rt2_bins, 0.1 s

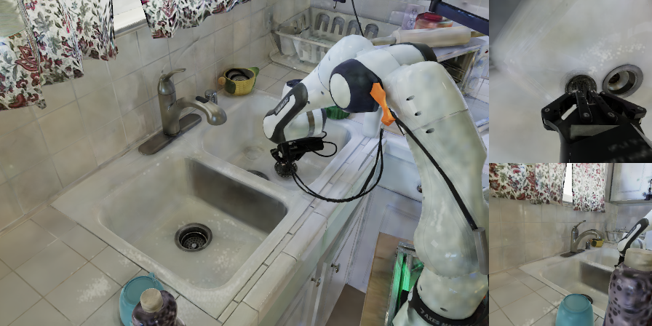R 478 -490 -159, 5 -8 -100, 79 62 -1, 11. Camera 194 579 733, 30 -72 -62, -92 -39 0

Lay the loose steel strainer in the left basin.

0 128 128 128 129 128 128 255
